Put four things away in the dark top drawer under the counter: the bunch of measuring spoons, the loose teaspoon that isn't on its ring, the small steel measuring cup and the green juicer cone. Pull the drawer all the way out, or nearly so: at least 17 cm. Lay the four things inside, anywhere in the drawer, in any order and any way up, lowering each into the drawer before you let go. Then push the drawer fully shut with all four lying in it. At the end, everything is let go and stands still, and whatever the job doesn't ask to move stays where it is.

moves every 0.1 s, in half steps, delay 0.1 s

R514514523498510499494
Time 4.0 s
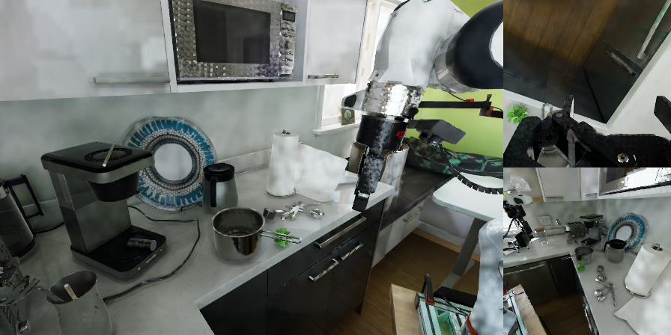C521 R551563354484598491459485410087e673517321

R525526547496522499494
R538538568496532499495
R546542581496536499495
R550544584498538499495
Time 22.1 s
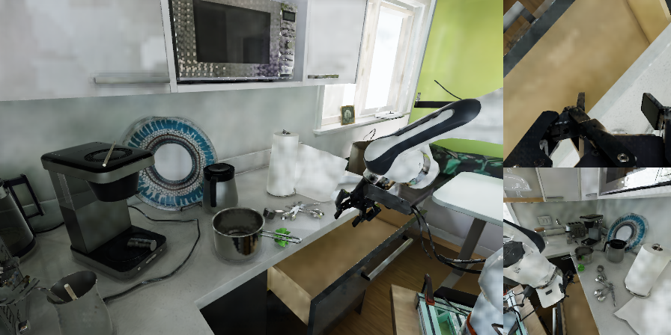C521 R575621429461591510409460507065e639504326

R411484498500470492505
R411484498501468490500
R409484497501466490506
R409484497501466490506
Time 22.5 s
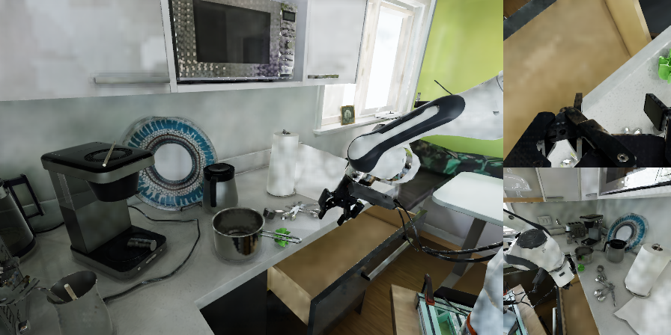C521 R561619425462592503408462493070e636504331

R410484500500466492505
R410488500500466492500
R411492502502466492500
R419496505502470492500
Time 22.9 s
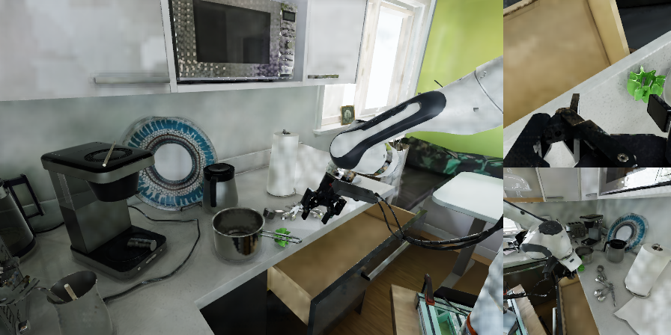C521 R547617422464593497409465477076e631503337

R436500505502474492500
R448502507502478492500
R457504510502482494500
R464504510502484494500
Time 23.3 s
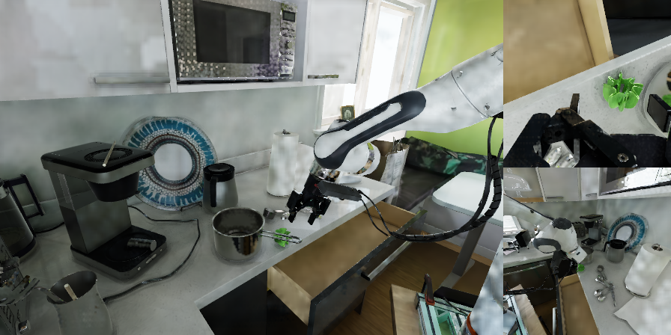C521 R537618420467594493412466466076e625503342

R470502510502486494500
R476500511504488495500
R478498510503490497500
R480498511503492497500
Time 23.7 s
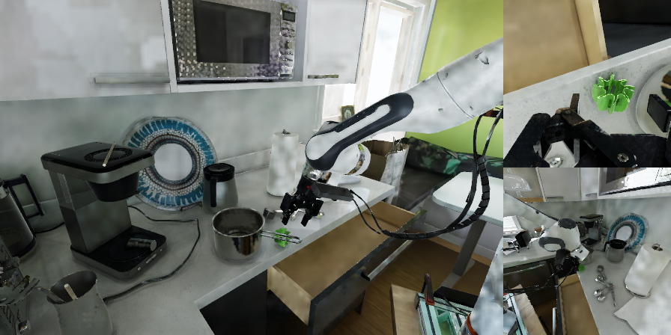C521 R532620420468594491414467462076e622504345

R483498509503492497500
R483498509503492497500
R486496510503492497500
R492494512503494497500
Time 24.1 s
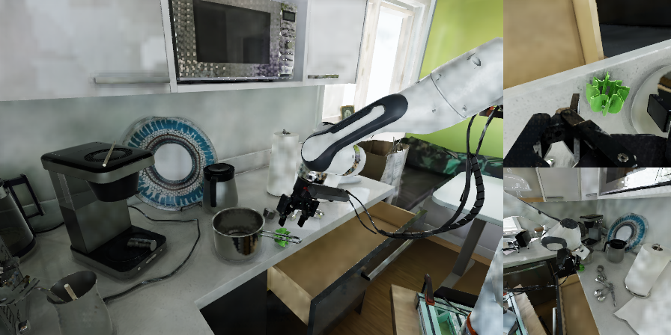C521 R529621419469594490415467459076e620504347

R496492513503496497500
R500492513
R501492511
R501492511
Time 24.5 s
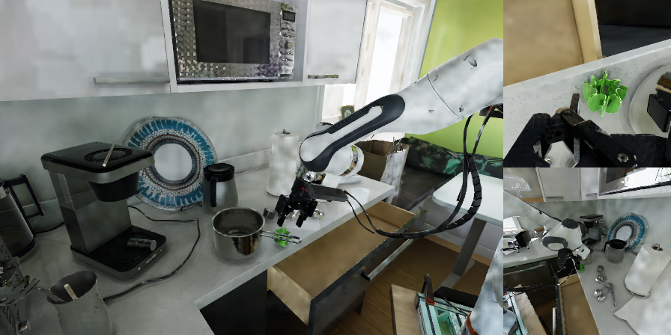C521 R528621420469594490415467458076e620504348

R501492511
R501494509
R503498505
R503500503
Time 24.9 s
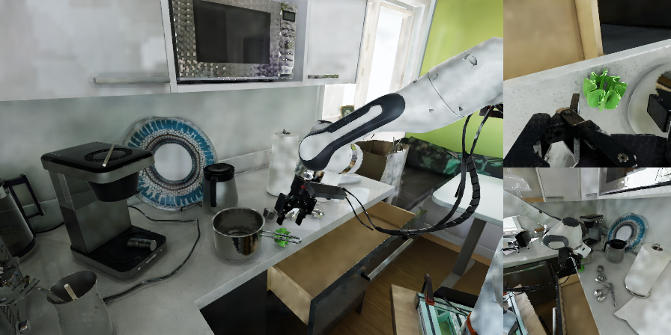C521 R528620420470595490416469456076e619504348

R503502503
hold
hold
hold
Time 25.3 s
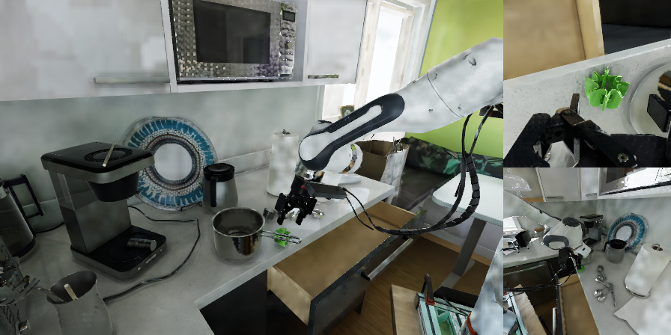C521 R528620421470595490416469456076e619504348

hold
hold
R495524496
R489542495
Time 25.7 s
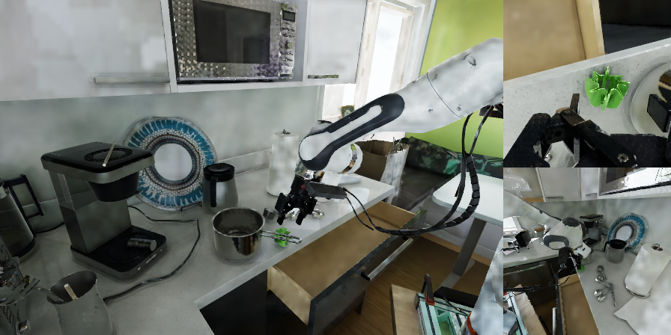C521 R528620421470595490415469457076e619505348

R485556495500498500500
R478558496
R476552495
R476538495503496505500
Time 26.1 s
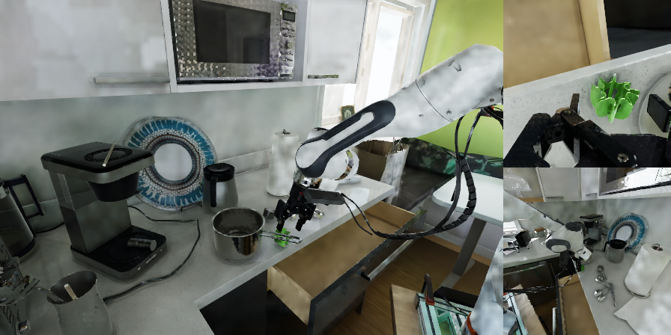C521 R528628420473596489414471457076e616506351

R478530497505496506500
R480522498504496507500
R480518498504496507500
R480518498504496507500
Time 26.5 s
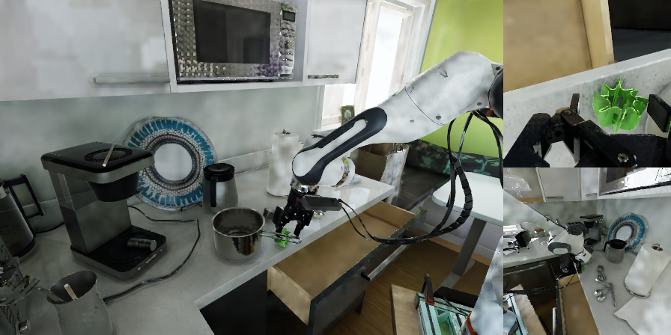C521 R527631420474596489414472457076e614506354

R478520497504498507500
R478520496503498509500
R480516496501498509500
R484510497502498507500
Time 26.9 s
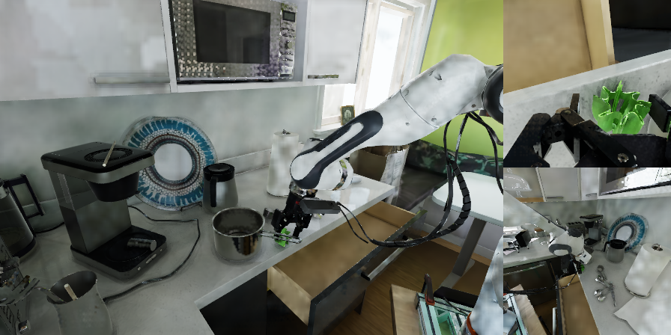C521 R526634420473596489414471457076e612507355

R485506500504498507500
R485502500504496507500
R485502500504496507500
R486502498504496507500
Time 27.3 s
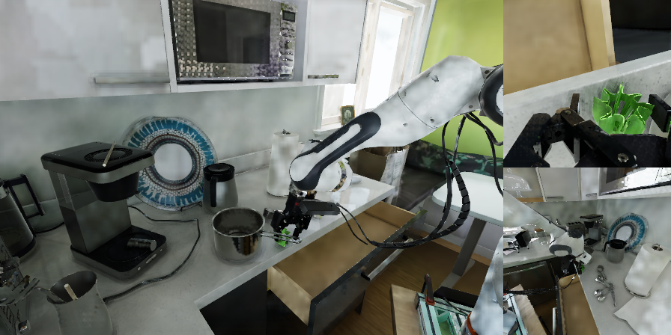C521 R526635420473596489415471457076e612507355

R489502497503498505500
R495502496
hold
hold
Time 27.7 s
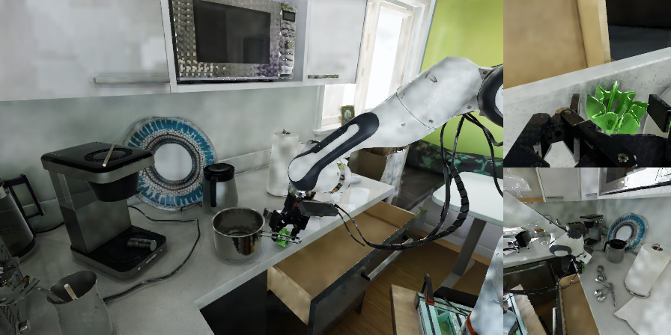C521 R524635420471595490416469455076e611507355

R504500499
R505500497
R505502497
R505500497
hold
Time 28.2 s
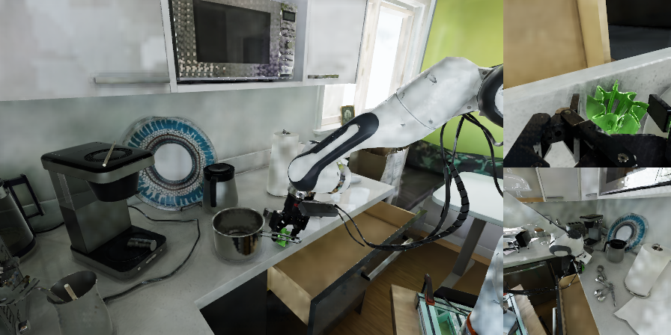C521 R524635420471595490416469455076e611507355

hold
hold
hold
R502496501500500500460
R502496501500500500460
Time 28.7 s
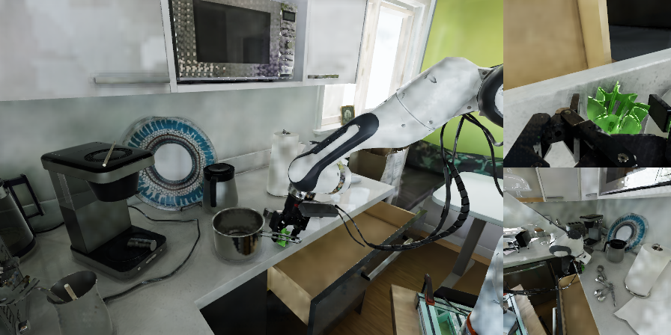C521 R524635420471595490416469455073e611507355

R502498501500500500460
R502498501500500500460
R502498499500500500460
R502500501500500500460
